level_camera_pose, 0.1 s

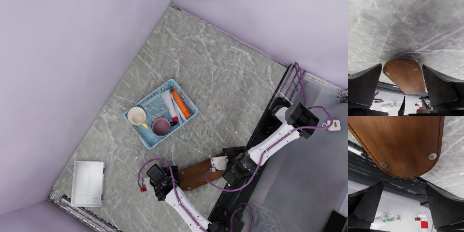R 316 1186 -15, 1 100 0, -11 0 99, 88. L 19 1187 -100, 1 100 0, -11 0 99, 88. Camera 1233, 1 99 17, 100 -1 0
R579796246501600500489500599088 L505797225501600500489500599088

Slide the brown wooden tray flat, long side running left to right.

R579800247500600500489500599088 L506800225500600500489500599088
